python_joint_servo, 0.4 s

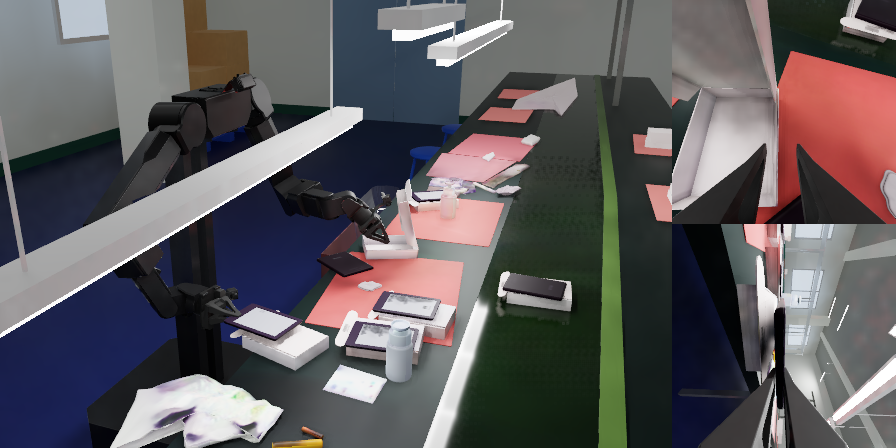R joints -3 61 79 -82 57 -63 66, 273 -409 56, 98 -19 -2, 3 1 100, 8. L joints 20 -12 -40 91 10 62 -60, 481 176 78, 66 24 -71, 39 -92 4, 33. Camera 1007 -1658 821, -33 88 -34, 94 35 0
right.servo_j([-0.048, 1.061, 1.378, -1.433, 0.999, -1.107, 1.146])
right.gripper.move(0.008)
left.servo_j([0.353, -0.210, -0.700, 1.593, 0.177, 1.076, -1.050])
left.gripper.move(0.033)

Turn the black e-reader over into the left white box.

right.servo_j([0.110, 1.074, 1.287, -1.619, 1.147, -0.987, 1.346])
right.gripper.move(0.000)
left.servo_j([0.216, -0.225, -0.593, 1.791, 0.324, 1.067, -0.920])
left.gripper.move(0.035)
